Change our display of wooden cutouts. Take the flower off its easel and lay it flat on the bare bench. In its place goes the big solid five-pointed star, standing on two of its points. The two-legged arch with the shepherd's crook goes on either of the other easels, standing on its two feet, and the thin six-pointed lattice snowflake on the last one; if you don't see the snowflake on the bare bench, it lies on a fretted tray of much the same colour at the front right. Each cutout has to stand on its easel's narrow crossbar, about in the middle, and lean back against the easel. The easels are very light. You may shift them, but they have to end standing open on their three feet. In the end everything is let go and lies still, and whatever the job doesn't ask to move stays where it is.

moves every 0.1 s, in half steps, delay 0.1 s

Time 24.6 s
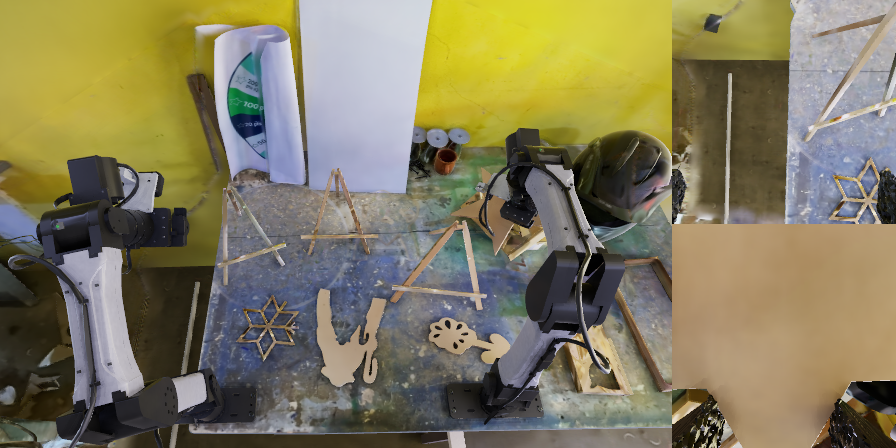C560 R613696371542590514557462573054 L419663343499587550600500502094

R475448461525494541490
R470450462527492542490
R465450461530490544490
R460448465532490545490
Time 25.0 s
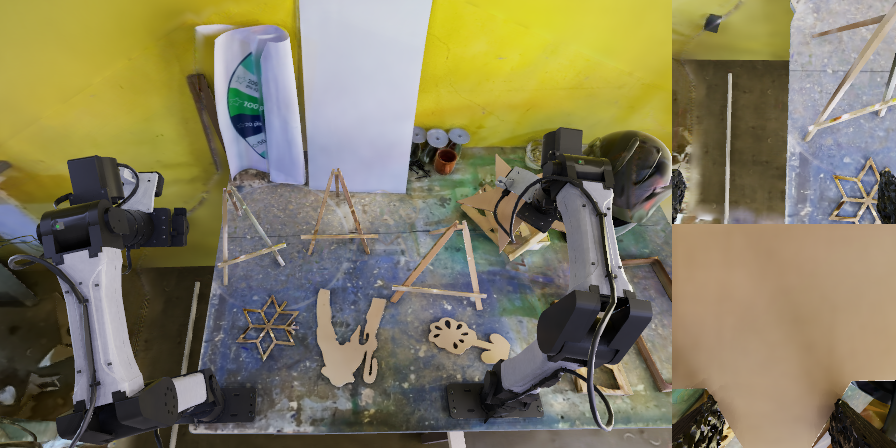C560 R612685363527592528564461566053 L419663343499587550600500502094

R457446468537490546490
R453448471539490546490
R449450472542490543490
R447448479546490542490
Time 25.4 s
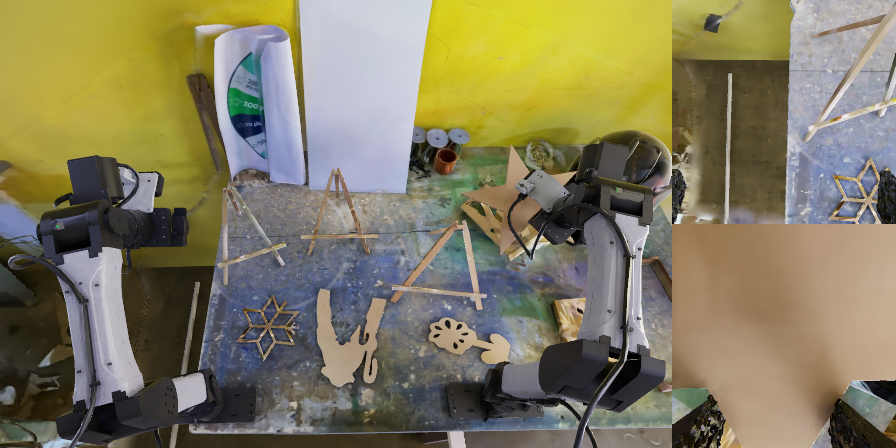C560 R609676354511589544571462559053 L419663343499587550600500502094

R444452483551492538490
R446452491557496535490
R446462491557500531490
R447466495558504526490
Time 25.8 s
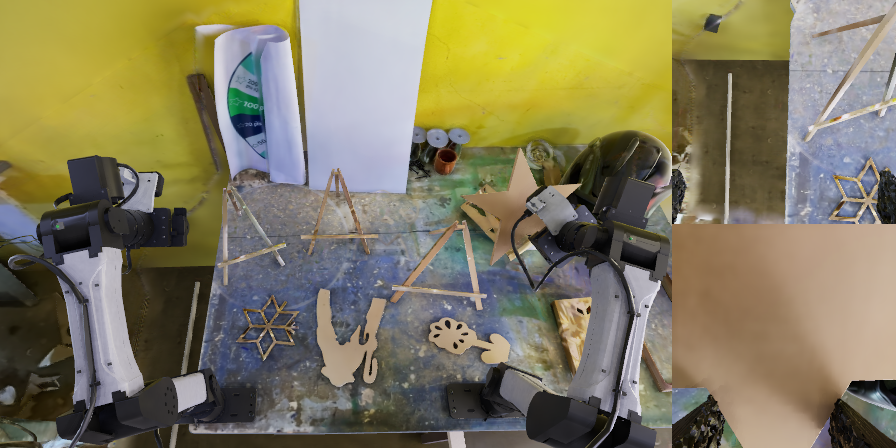C560 R602672345498580561577462552053 L419663343499587550600500502094

R450476498557508520490
R452482500556510517490
R456490505554512511490
R465492507551518507490
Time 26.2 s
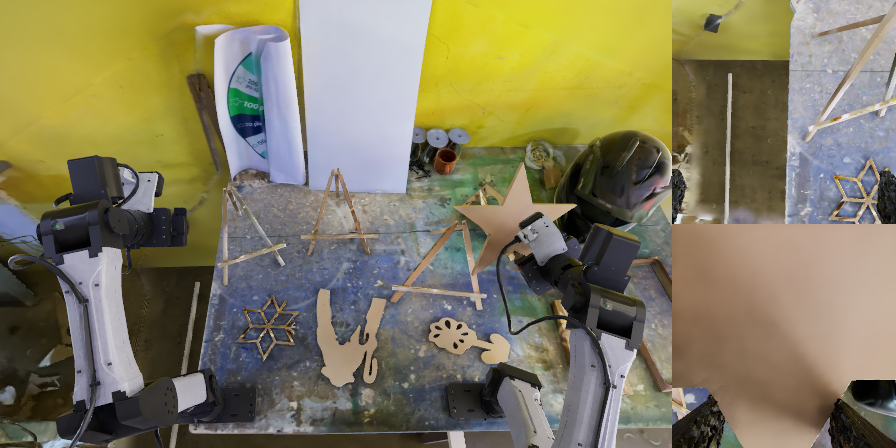C560 R594675337496565576582459539053 L419663343499587550600500502094

R474498513550524504490
R483498515550530502490
R487500520548532500490
R490496519548534502490
